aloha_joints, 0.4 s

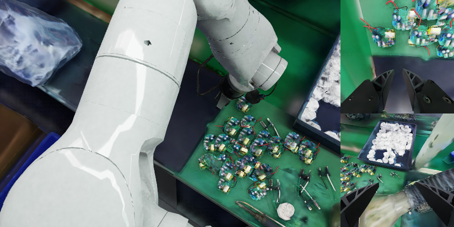R joints -21 12 0 -131 96 37 -20, 357 -316 229, 53 14 -83, 25 -97 -1, 89. L joints -12 -74 63 -86 -66 35 -20, 428 203 61, 9 19 -98, -100 0 -9, 30. Camera 39 141 805, 31 20 -93, 55 -83 0
[-0.207, -1.291, 1.098, -1.501, -1.153, 0.605, -0.357, 0.34, -0.370, 0.208, -0.003, -2.280, 1.674, 0.638, -0.342, 0.99]

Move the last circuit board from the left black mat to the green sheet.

[-0.281, -1.074, 1.311, -1.510, -0.977, 0.413, -0.342, 0.34, -0.370, 0.208, -0.003, -2.280, 1.674, 0.638, -0.342, 0.99]
